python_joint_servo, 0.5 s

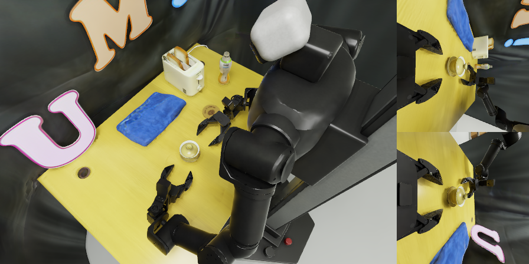R joints 9 -18 22 -85 3 -15 55, 288 31 29, 17 93 -31, 98 -18 0, 77. L joints 15 29 1 -71 12 -32 -73, 277 200 28, 24 -92 -32, -97 -26 0, 77. Camera -25 477 1010, 31 -41 -86, -80 -60 0
right.servo_j([0.154, -0.314, 0.379, -1.476, 0.057, -0.268, 0.953])
right.gripper.move(0.077)
left.servo_j([0.263, 0.505, 0.014, -1.241, 0.202, -0.553, -1.283])
left.gripper.move(0.077)

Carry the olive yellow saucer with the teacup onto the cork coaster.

right.servo_j([0.102, -0.296, 0.446, -1.393, 0.055, -0.295, 0.908])
right.gripper.move(0.065)
left.servo_j([0.230, 0.470, -0.017, -1.212, 0.160, -0.557, -1.253])
left.gripper.move(0.065)
